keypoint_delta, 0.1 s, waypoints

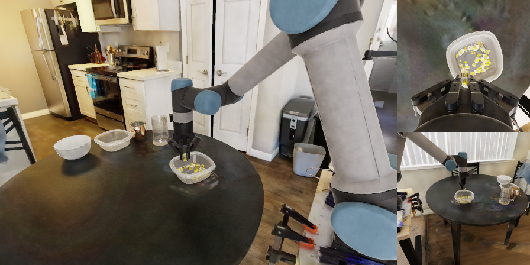R -61 438 749, 0 100 0, 98 0 21, 12. Camera 551, 0 41 91, 100 1 0

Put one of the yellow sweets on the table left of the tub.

R460500430512500503488500497
